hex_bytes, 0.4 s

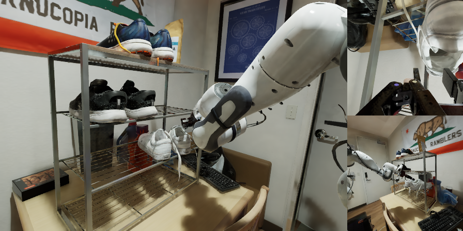R 90 184 809, -19 53 83, -96 8 -27, 36. Camera 541, 1 16 99, 100 -6 0

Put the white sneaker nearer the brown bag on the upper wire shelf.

80F80192E7FA8027C796F
